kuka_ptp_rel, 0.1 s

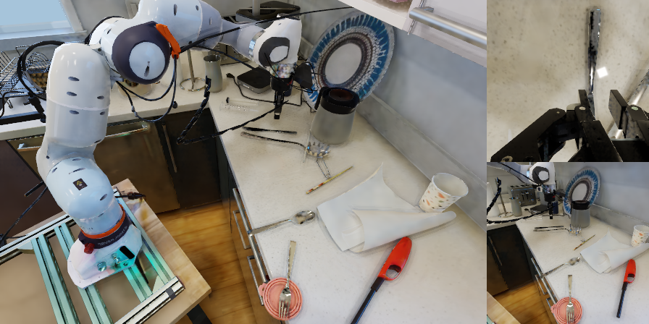R joints 4 27 -8 -88 5 114 -137, 687 -28 85, -1 0 -100, -76 -65 1, 27. Camera 38 -571 658, 46 53 -71, 75 -66 0

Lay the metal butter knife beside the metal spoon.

PTP_REL {A1 -0.05, A2 0.22, A3 0.04, A4 -1.07, A5 0.03, A6 1.33, A7 -0.23}
GRIP(27.5)
